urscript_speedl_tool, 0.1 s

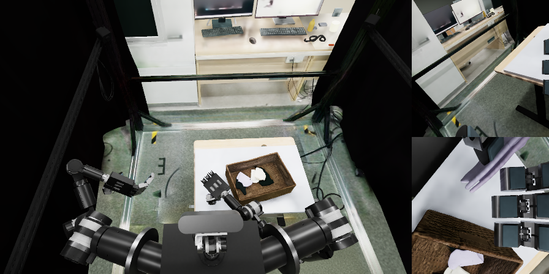R 16 1339 512, 28 96 -5, 0 -5 -100, 11, tips -108 -73 124, -94 -92 116, -65 -104 119, -43 -122 112. L -458 1184 569, -4 37 93, 100 -1 4, 114, tips -112 41 144, -161 174 130, -136 196 129, -109 215 122. Camera 1509, -2 82 57, 100 2 0

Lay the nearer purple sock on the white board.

speedl(in_tool([-0.018, -0.002, 0.051, 0.00, 0.00, 0.00]), a=5) # right
rq_move(232) # right
set_thumb([0.000, 0.000, 0.000]) # right
set_index([0.000, 0.000, 0.000]) # right
set_middle([0.000, 0.000, 0.000]) # right
set_ring([0.000, 0.000, 0.000]) # right
speedl(in_tool([0.000, 0.000, 0.000, 0.00, 0.00, 0.00]), a=5) # left
rq_move(0) # left
set_thumb([0.000, 0.000, 0.000]) # left
set_index([0.000, 0.000, 0.000]) # left
set_middle([0.000, 0.000, 0.000]) # left
set_ring([0.000, 0.000, 0.000]) # left
